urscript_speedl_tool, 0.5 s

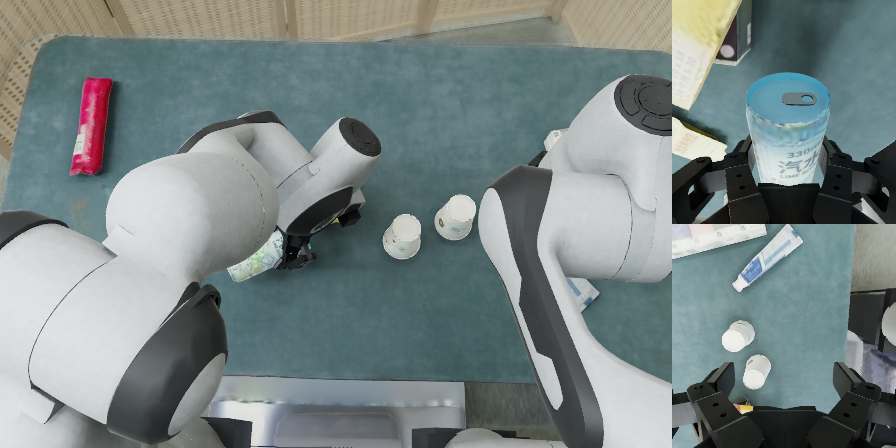R 269 773 266, -1 100 1, -5 0 -100, 85. L -101 1009 307, -42 88 -21, 43 -1 -90, 51. Camera 1100, 1 94 33, 100 -1 0

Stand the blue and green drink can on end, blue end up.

speedl(in_tool([0.000, 0.000, 0.000, 0.00, 0.00, 0.00]), a=5) # right
rq_move(0) # right
speedl(in_tool([0.007, -0.109, -0.124, 0.00, 0.66, 0.00]), a=5) # left
rq_move(221) # left
